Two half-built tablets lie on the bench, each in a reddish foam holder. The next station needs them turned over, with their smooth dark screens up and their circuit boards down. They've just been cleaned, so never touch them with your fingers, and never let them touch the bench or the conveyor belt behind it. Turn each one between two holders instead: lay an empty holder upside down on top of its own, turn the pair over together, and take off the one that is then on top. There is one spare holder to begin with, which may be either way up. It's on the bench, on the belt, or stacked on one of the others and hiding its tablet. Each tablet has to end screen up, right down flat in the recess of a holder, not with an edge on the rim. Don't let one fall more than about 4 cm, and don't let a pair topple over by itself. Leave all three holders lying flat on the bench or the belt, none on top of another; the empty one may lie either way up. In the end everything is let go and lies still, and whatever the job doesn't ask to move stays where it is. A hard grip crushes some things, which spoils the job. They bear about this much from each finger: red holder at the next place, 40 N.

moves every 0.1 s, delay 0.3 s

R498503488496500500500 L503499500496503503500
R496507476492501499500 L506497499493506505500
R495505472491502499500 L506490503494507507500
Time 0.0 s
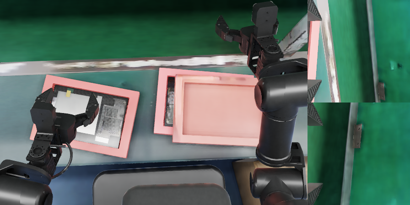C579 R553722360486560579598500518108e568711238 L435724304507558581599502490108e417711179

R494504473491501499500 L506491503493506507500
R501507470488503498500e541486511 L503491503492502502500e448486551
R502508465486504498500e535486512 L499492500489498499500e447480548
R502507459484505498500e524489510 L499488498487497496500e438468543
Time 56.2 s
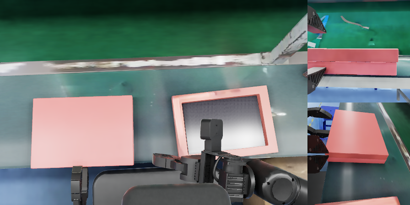C579 R492728253434574516575565508004e613692213 L437745251497501600500600499070e415672141

hold
hold
hold
hold
L500482488
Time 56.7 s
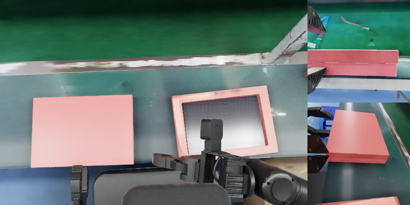C579 R492728253434574516575565508004e613692213 L437745251497500600500600500070e415670141

L501463477499500500500
L489471487489495489487
L476483505480491478487
L472490517479491474477
L472497519479491474483
L472501520479491474477
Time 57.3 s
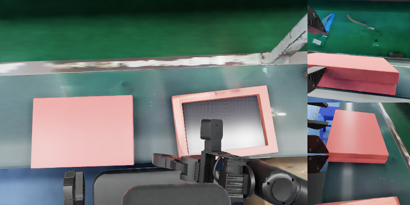C579 R492728253434574516575565508004e613692213 L434735247491511599512599490064e411657138

L472500521479491475484
L471499522479492475478
L469498523480491475484
R492506515513499501500 L467496524482491475480
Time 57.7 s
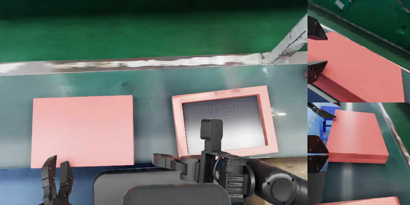C579 R492728253434574516575565508004e613692213 L422736254489548587553577465039e403645141

R483512529526498501500e485515484 L467495525483492475486
R480516529528497498500e478521481 L464495526485492474488
R480516528528498496500 L462496526486492473493
R479515528528500495500 L462496524488492471500
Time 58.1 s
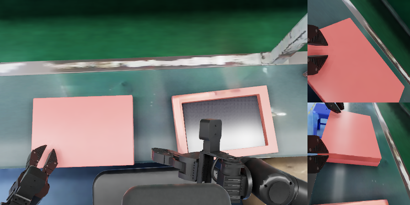C579 R489730261434569530575562522004e610694211 L412739262508577563584528454014e398652145

R479516525527500493500 L465496523490492469500
R486510512515500496500 L467499520490491467500
R493504500 L468500518491491467500
L479502510494494481500
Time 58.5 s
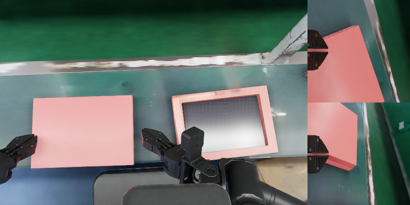C579 R482736275440556557580540545004e602701205 L402737270540578549590479461005e387666159

L489504503498497495500e493498509
hold
L498502498
L498501499
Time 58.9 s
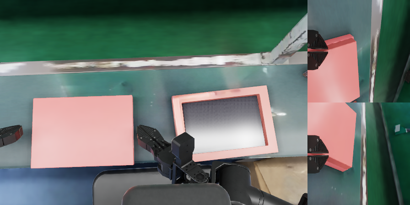C579 R481738275440555558580538546004e599703205 L394737275557568546582451471005e379670170

hold
hold
hold
hold
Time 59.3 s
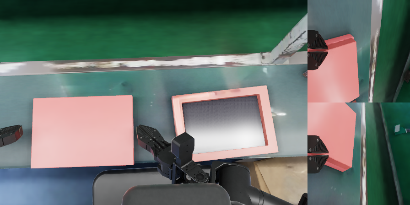C579 R481737275440555558580539546004e599703204 L394737275557568546582451471005e379669170

hold
R500514500 L502513497
R500528499 L504527494
R497531496 L508528494
R493524496 L510522497
R490510498 L511509500
R490502499 L511501499
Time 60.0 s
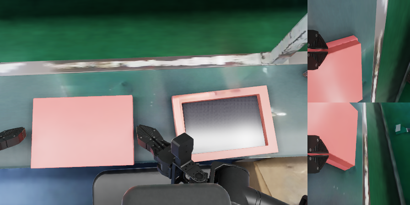C579 R480745275440554558580538547004e597704204 L395745273557568546582451471005e380670169

R494498500 L508497501
R497499499 L505498500
R498500498 L505499500
R498500498 L505498500
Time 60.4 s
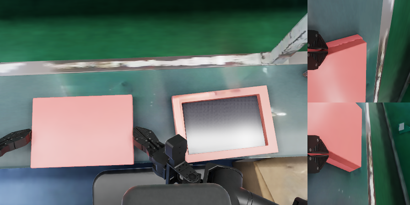C579 R477748275440555559580538546004e595706203 L398747273556569547583452472004e381672169

R498500498 L505498499
R498499497 L505499499
R498499497 L505499500
R498500498 L505499500
R498489499 L507488500
R499478500 L510477502
R517477515 L528478517
R536483529 L547485530
R547489539500498501500 L557488538501502498500
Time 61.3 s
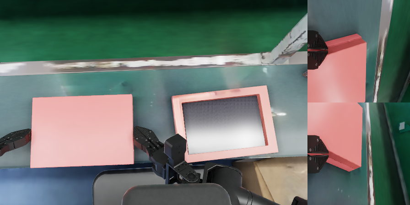C579 R478744275441556559581537545004e597704205 L398743274556569547583452472003e380673170

R546490542 L556490541501502498500
R539492549e521481517 L549492547501503498500
R531495554e509490518 L542494551501503498500
R520496558 L531497556e490511561
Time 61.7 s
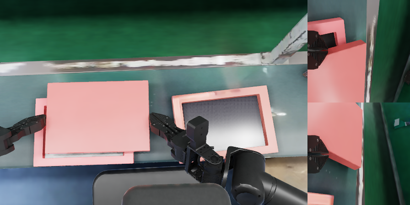C579 R495740289439555557579539546003e607697211 L415740288554569548584452474003e378677179

R514497560 L524499559e494509563
R505496549 L515498549
R500496538 L510498537
R497498531 L507500532
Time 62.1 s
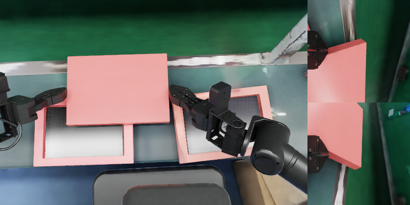C579 R505741309440556557580538546003e610694218 L426739307555569547583452473003e375681197

R497498530 L507500531
R497500542 L507501544
R497501555 L507501557
R497500563e469507539 L508499565
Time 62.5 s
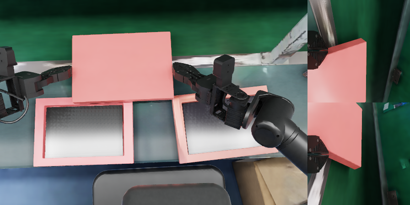C579 R508741327440555558580538546003e605696230 L428740324556569547583452472003e377684217

R497499564e467503540 L507499566
R497500562 L507501563
R497502560 L508503560
R496515537 L506514540
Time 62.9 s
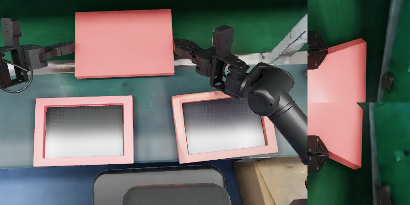C579 R508743347440556557580538547003e597697241 L429742345556568547583452472003e384686235

R495524518 L505525520
R493526502 L504527504
R494519498 L505520501
R494508498 L505508501
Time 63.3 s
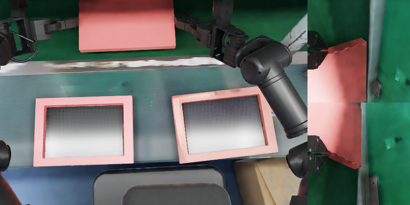C579 R509748367440555558580538547003e587696254 L430748365556568547583451471003e396684255

R495503497 L506503500
R495499498 L505499501
R495498498 L505498501
R495499498 L505499500
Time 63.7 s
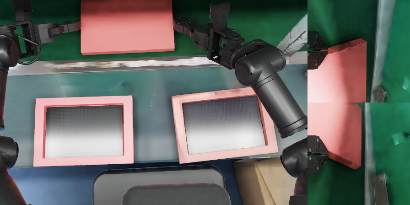C579 R509754368440555558580538546003e584697255 L430753365556568547583451472003e399684257

R495498498 L505499500
R495498498 L505499500
R495498498 L505499500
R495502498 L505502500
R495505498 L505505500
R494506497 L504506499
R494504497 L504505499
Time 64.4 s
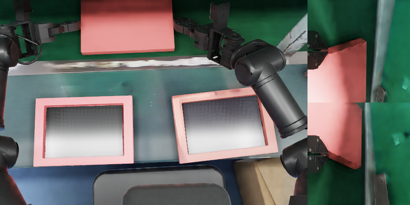C579 R509754368440555558580538546003e584697255 L430753365556568547583451472003e399684257

R497501497 L502503500
R500500498 L499501500
R506499499 L493499500
R513498500 L486499500
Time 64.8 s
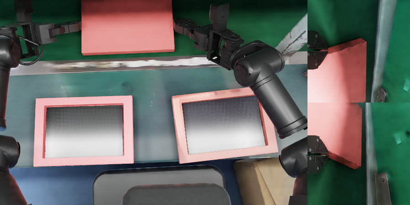C579 R509756368440555558580539546003e584697255 L430755365556568547583451472003e400684257

R513480500 L485480500
R510462500 L487462499
R506454491 L492453490
R507458480 L496459479
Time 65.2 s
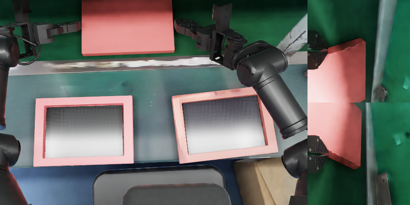C579 R511754367438555556579540547003e586696254 L429754364558567546581450471004e399684257

R507472466 L496473465
R506479459 L497479459
R505492473e511506479 L496492473
R504499491e501505491 L495499492
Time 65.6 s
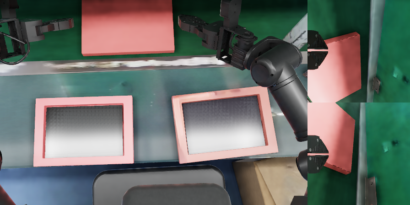C579 R513736359438554557579540547004e594694250 L427736357558567547581450471004e389682249

R503501500 L496502499
R502500500 L496501500
R502501500 L496501500
R502501500 L495500501
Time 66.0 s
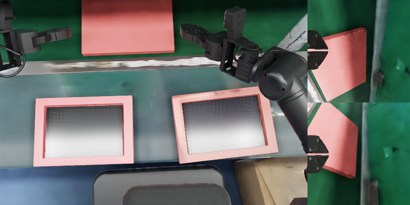C579 R513734352438554557579539547004e598695244 L427733350558567546581450471004e385683241

R502501500 L496501500
L497501500
hold
hold
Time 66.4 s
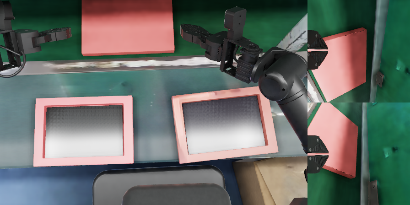C579 R514734352438555557579540547004e598696244 L427734350557567546582450471004e385683241

hold
R500500500500500499540 L499500500499500500540
R500500500500500499540 L499500500499500500540
R499499501501500500540 L501499501500500500540
R500500500500500500540 L502500500500500500540
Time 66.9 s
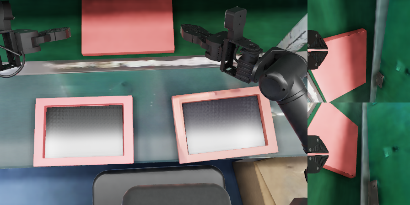C579 R514734352439555557579539547008e598696244 L426734350557568546582451471008e384683241

R499500499500500500540 L502500499500500500540
R500500500500500500540 L501500500500500500540
R500500500500500500540 L500500500500500500540
R500500500500500500527 L500500500500500500528
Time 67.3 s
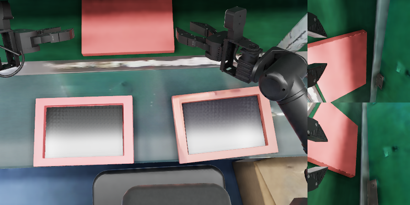C579 R514734353439555557579539547060e598696244 L426734350557568546582451472060e384683241

R500500500500500500516 L500499500500500500516
R500500500500500500506 L500500500500500500506
hold
hold
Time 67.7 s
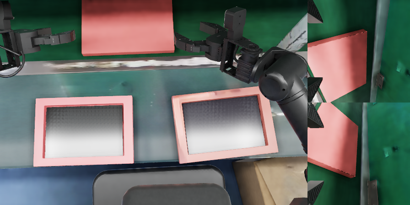C579 R514734352439555557579539547107e598696244 L426734350557568546582451472107e384683241

hold
hold
hold
hold
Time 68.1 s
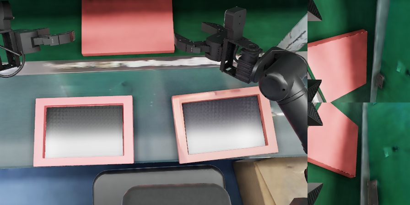C579 R514734352439555557579539547108e598696244 L426734350557568546582451472108e384683241

hold
hold
hold
hold
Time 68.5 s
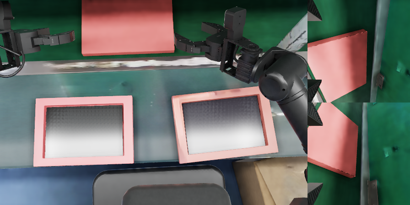C579 R514734352439555557579539547108e598696244 L426734350557568546582451472108e384683241

hold
hold
hold
hold
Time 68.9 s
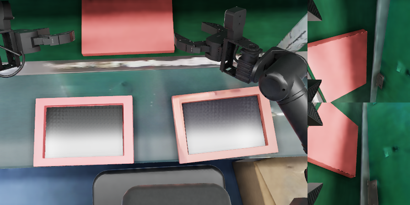C579 R514734352439555557579539547108e598696244 L426734350557568546582451472108e384683241

hold
hold
hold
hold
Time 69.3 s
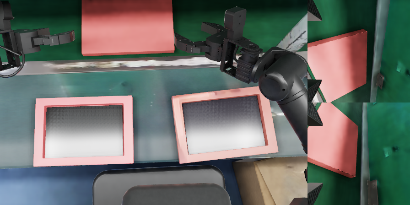C579 R514734352439555557579539547108e598696244 L426734350557568546582451472108e384683241

done
